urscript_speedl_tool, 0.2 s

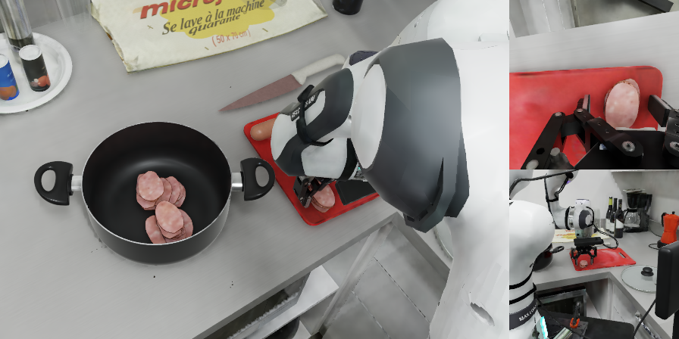R 216 842 543, 0 100 -1, -90 -1 -43, 75. Camera 857, 9 81 57, 99 -10 0

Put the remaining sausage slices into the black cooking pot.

speedl(in_tool([0.000, 0.000, -0.015, 0.01, 0.00, 0.02]), a=5)
rq_move(64)
